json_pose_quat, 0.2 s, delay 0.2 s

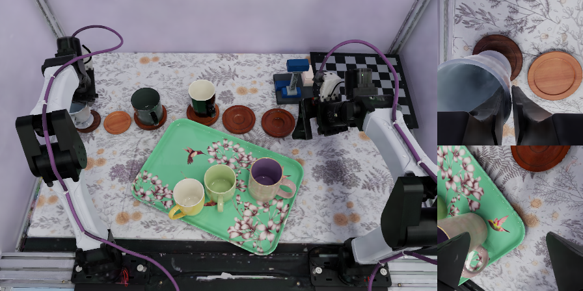R 337 -212 156, 43 50 -75, 41 -85 -33, 89. L 476 435 108, 44 22 -87, 19 -97 -15, 6. Camera -176 4 948, 51 3 -86, 1 -100 -2
{"right": {"position": [0.337, -0.212, 0.156], "rotation": [0.226, -0.922, -0.154, -0.273], "gripper": 0.089}, "left": {"position": [0.476, 0.435, 0.108], "rotation": [0.096, -0.964, -0.074, -0.236], "gripper": 0.006}}

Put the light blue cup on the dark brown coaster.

{"right": {"position": [0.338, -0.212, 0.156]}, "left": {"position": [0.485, 0.432, 0.097], "rotation": [0.079, -0.964, -0.070, -0.243], "gripper": 0.000}}
